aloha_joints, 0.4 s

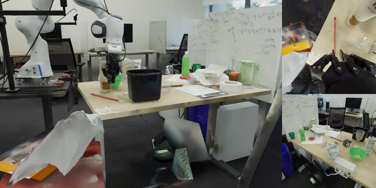R joints -36 32 -2 -111 2 135 4, 460 -358 109, -11 9 -99, 70 71 -1, 26. Camera 451 -1581 382, 14 95 -27, 99 -14 0
[-0.628, 0.563, -0.033, -1.945, 0.027, 2.361, 0.077, 0.29]

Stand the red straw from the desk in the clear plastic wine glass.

[-0.631, 0.679, -0.024, -1.933, 0.031, 2.478, 0.069, 0.28]
